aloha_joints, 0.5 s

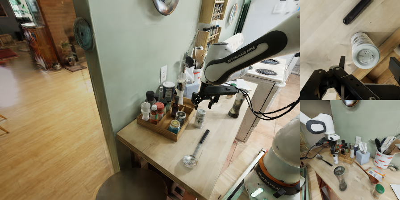R joints -5 -21 -3 -156 0 136 21, 381 -49 133, 0 0 -100, 49 87 0, 74. Camera 37 566 629, 66 -49 -57, -59 -81 0
[-0.081, -0.373, -0.052, -2.722, -0.003, 2.376, 0.368, 0.84]

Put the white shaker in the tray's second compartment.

[-0.073, -0.256, -0.054, -2.756, 0.005, 2.528, 0.372, 0.80]
